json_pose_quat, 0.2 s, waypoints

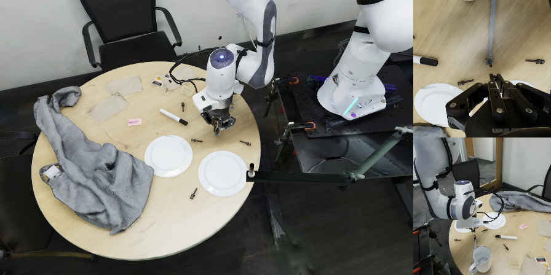R 412 -36 72, 1 2 -100, -86 51 0, 12. Camera 546 524 925, -9 -53 -85, -99 16 0
{"arm": {"position": [0.412, -0.036, 0.072], "rotation": [0.010, -0.493, 0.870, 0.008], "gripper": 0.012}}

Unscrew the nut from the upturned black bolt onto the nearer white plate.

{"arm": {"position": [0.405, 0.000, 0.087], "rotation": [-0.002, -0.519, 0.855, 0.001], "gripper": 0.000}}
